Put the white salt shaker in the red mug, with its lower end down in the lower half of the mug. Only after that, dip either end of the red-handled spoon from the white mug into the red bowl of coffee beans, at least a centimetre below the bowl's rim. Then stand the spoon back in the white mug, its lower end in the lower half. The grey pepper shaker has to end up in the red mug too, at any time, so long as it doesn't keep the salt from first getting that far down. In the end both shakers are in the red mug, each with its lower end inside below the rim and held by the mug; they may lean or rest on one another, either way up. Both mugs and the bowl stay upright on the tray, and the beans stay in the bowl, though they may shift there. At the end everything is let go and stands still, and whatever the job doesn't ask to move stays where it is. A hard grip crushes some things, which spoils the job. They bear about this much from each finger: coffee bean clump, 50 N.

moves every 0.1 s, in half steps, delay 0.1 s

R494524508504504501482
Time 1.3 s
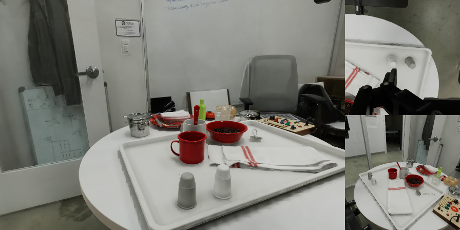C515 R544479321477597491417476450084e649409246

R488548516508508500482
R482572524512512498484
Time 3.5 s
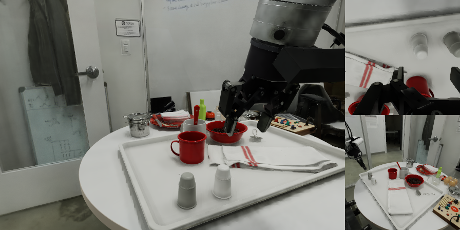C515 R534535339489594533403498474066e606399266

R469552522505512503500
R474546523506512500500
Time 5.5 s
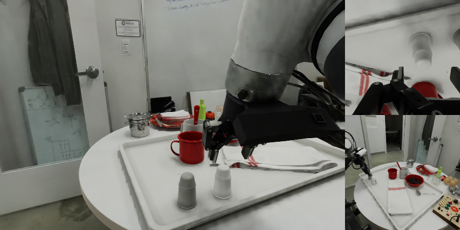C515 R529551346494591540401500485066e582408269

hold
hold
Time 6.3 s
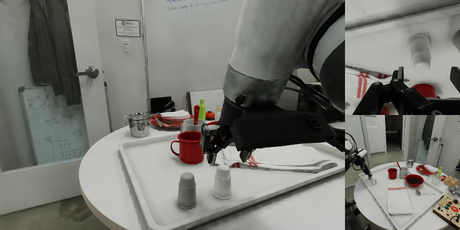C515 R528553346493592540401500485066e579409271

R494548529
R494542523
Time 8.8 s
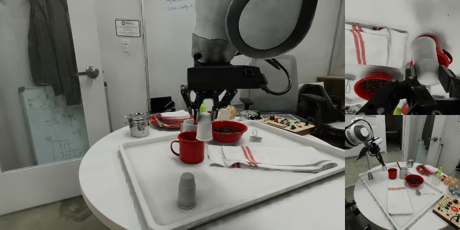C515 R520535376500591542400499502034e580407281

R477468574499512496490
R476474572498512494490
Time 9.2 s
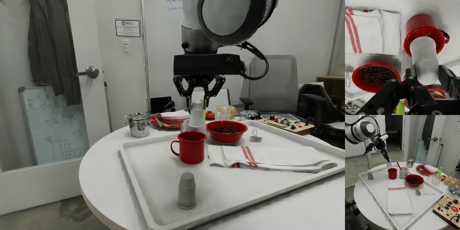C515 R517530387502591541400498509034e577410284

R488512537496510495490
R490520535496510495490
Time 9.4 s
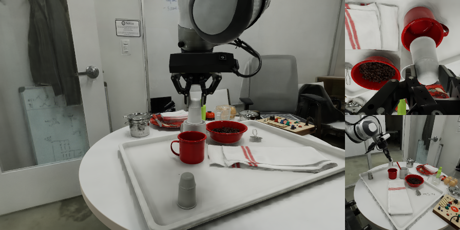C515 R516529391503591541401498512034e575411286

R492518534498510494490
R492516530498508494490
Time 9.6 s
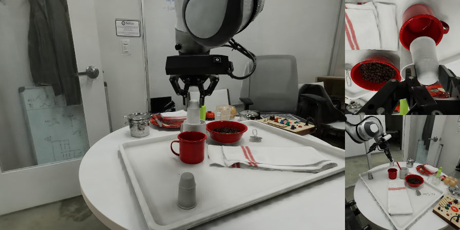C515 R515531393504591541401498515034e573413287

R493516519499506496490
R495516510
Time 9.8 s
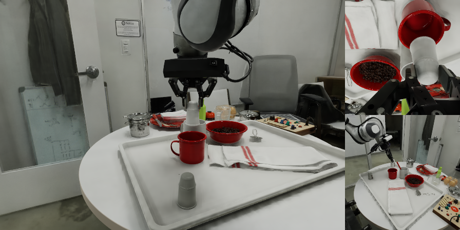C515 R515532395506591541401499517034e570415288

R497516503
R496516501497504499490
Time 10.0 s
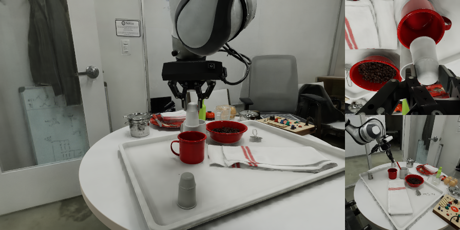C515 R515533396507591541402499518034e569416288

R496516501
R497510503
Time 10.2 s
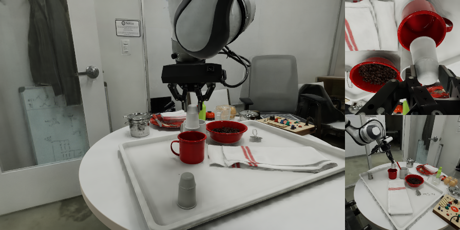C515 R515535396507591541402500518034e568417288

R497504503
R497498503
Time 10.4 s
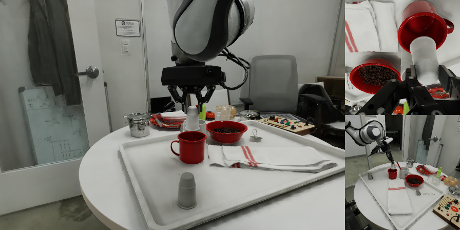C515 R515536396508591541402500519034e567418288

R494496502
R494496502
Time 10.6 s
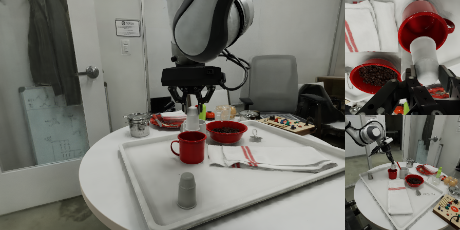C515 R515536396508591541402500519034e567418288

R496498501
hold
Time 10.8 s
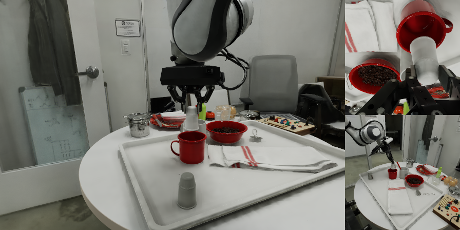C515 R514536396507591541402499519034e567418288

hold
hold
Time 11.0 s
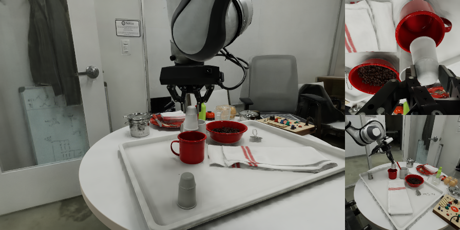C515 R514536396507591541402499520034e567418288

hold
hold
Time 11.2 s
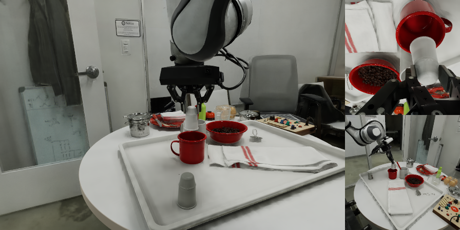C515 R514536396508591540402499520034e567418288

hold
R501522502
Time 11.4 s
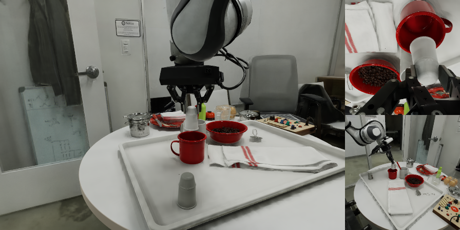C515 R514536396508591540402500520034e567418288

R499544503
R498570507
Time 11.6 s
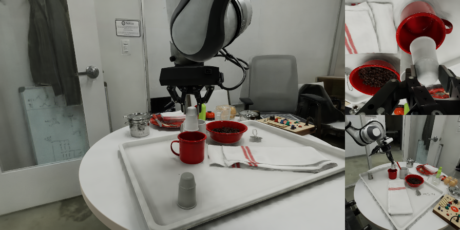C515 R514537396508592539402500520034e566419289

R495586512
R495580516
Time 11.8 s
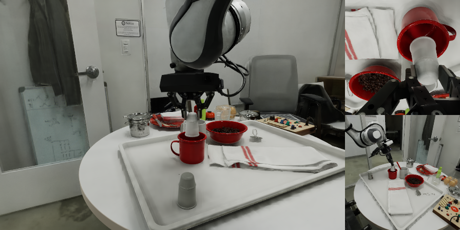C515 R514542395509592538402501521034e564421290

R495576518
R493570519
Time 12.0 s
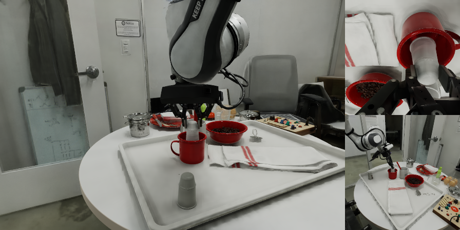C515 R515549395509592538402501521034e561424292

R493556517
R495544516
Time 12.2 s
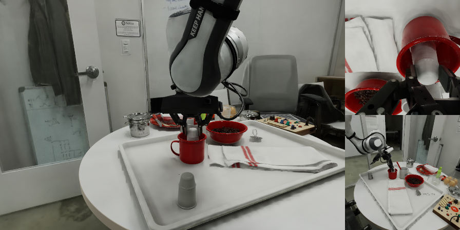C515 R515555396510592538402502521034e559427293

R495532512
R498522507e485520500
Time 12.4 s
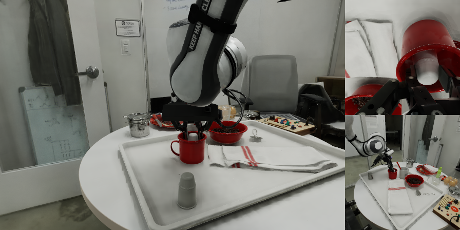C515 R515559396510592538402502521034e557430295

R495510506
R494502506
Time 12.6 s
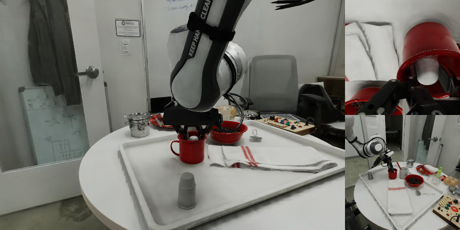C515 R516561397510592538402502521034e556431295

R495502504
R495502504
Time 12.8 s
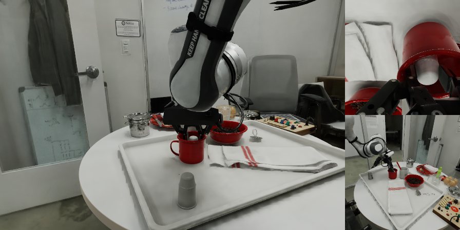C515 R516561397509592538402501521034e556431295

R495502504504498501514
R495502504504498501507
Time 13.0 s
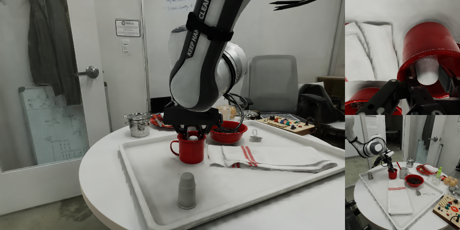C515 R515561397509592538402501521034e556431295

R497502503504498501507
hold
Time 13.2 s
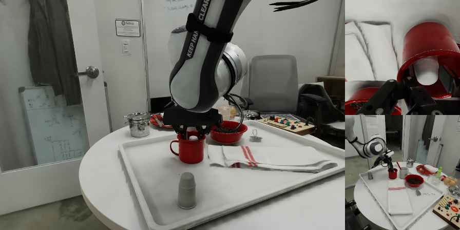C515 R515562397509592539402501521039e556432295

R502470493499498498500
R507442481494500495500
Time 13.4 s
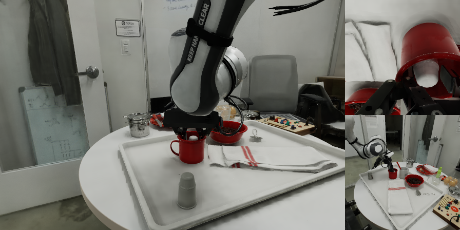C515 R515562397509591540402501520040e555433295

R505408461491500497500
R505386440485500498500
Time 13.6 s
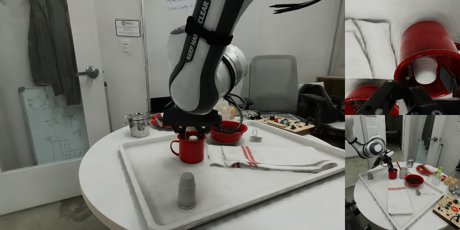C515 R514560397509591540402501519040e556432293

R504406411479500500500
R508440391473502502500
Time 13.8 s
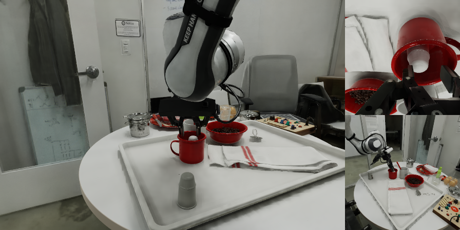C515 R512553395509592539402501519040e558428290

R513472381471502503500
R516490382471502503500
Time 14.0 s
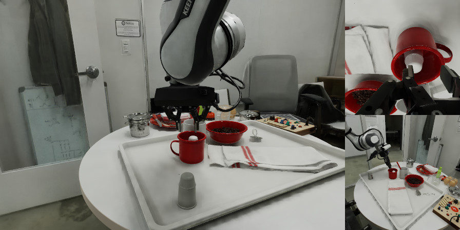C515 R510549388508594534402501519040e562423288

R512498381471502503500e549452483
R507500381470504505500e545456484
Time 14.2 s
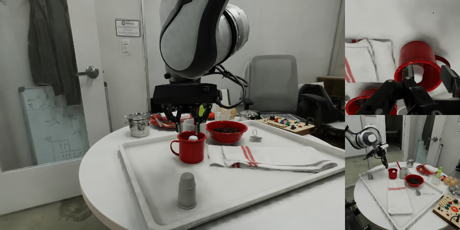C515 R510548383507595531402501518040e564421287

R502500378470504505525
R500500379470502505525
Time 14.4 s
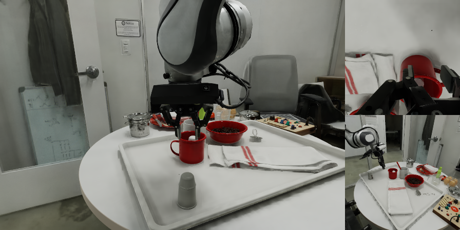C515 R509549374506597524402501519042e566419285

R501500380470502505522
R506494410476502505514
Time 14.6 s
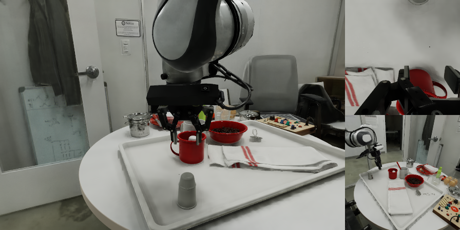C515 R508551366505598519402501519055e567418284

R508492418478500505506
R510492424478500505500
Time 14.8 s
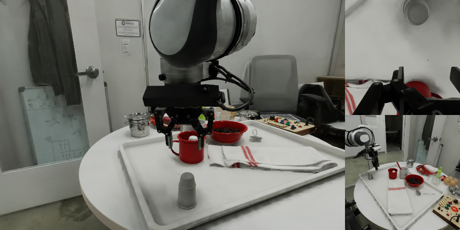C515 R506551361503599515402500520065e568416283

R509492422478500503500
R509492426480500502500
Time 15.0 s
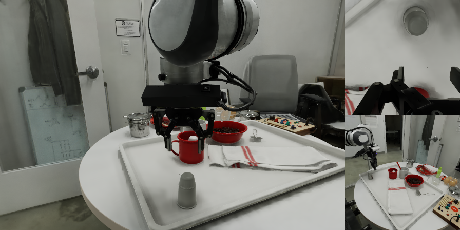C515 R506552357502599512402500519065e569415283

R510492436482500501500
R512490450484500501500
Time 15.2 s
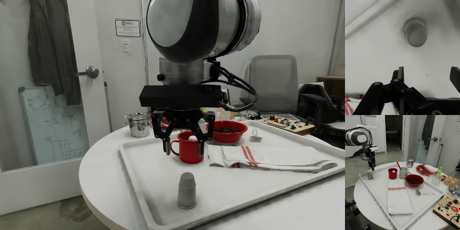C515 R505552353501600509402499519065e570415283

R516490455485502500500
R514488458485502500500
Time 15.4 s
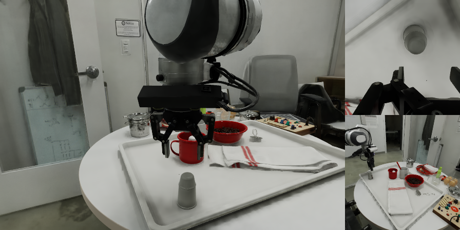C515 R504552351501600508402499519065e570414283

R514488458485500500500
R514488458485500500500
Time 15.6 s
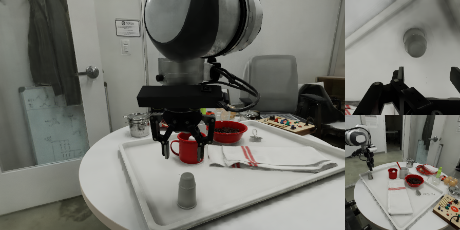C515 R504552349501600506402499520065e571414283

R514490458485500500500
R515490460487500500500
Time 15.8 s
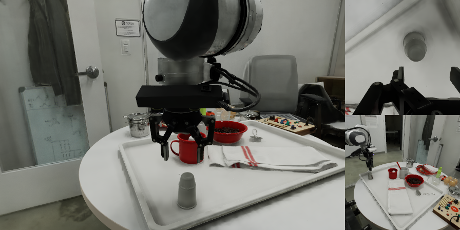C515 R504552348500600505402499519065e571414283

R517488466488500502500
R518488471490500501500
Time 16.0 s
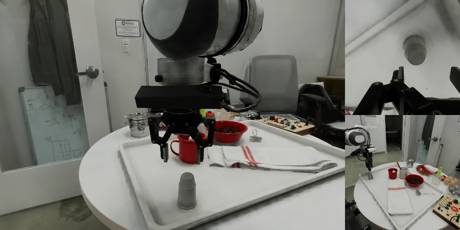C515 R504553346500600504402499519065e571414283

R518486476490502501500e523482501
R516486478492502500500
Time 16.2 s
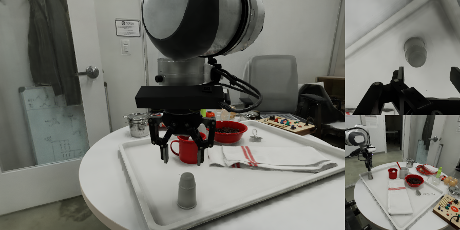C515 R504553346500600504402499519065e571414283

R517486480491500499500
R517486480493500498500
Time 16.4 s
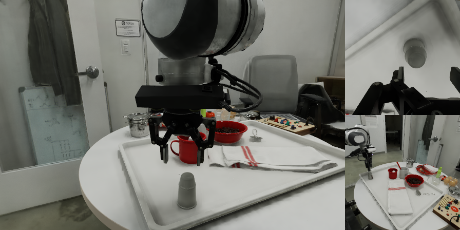C515 R504553345499600503402499520065e571414283

R516486485493500498500
R513488488
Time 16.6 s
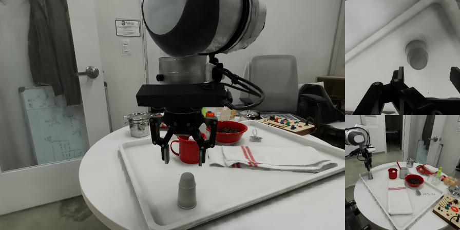C515 R505552344500600501402500520065e572413283

R508492493
R504498499
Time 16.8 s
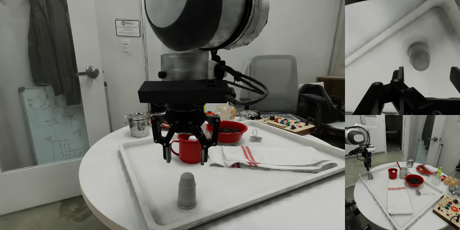C515 R506551343500600500402500520065e573412283

R503502501
R501504504
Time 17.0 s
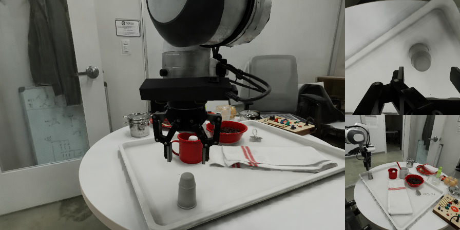C515 R506551342500600499402500520065e574411283

R499504504
R499502504
R499502504
R497502505
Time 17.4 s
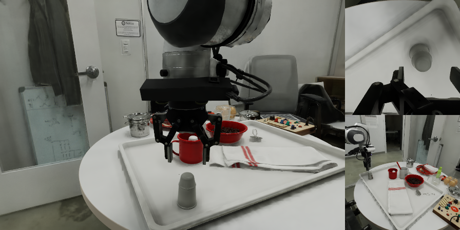C515 R506551342500600499402500520065e574411283

R497502505
R497502503
